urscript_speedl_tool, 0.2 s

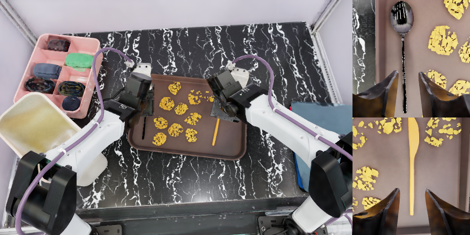R 145 772 326, 6 89 46, 97 5 -23, 36. L -111 772 357, 8 76 64, 100 -3 -8, 28. Camera 856, -1 93 37, 100 1 0

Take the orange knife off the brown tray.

speedl(in_tool([0.001, -0.013, 0.013, -0.05, -0.05, -0.03]), a=5) # right
rq_move(151) # right
speedl(in_tool([0.002, -0.010, 0.028, 0.07, -0.07, 0.00]), a=5) # left
rq_move(172) # left
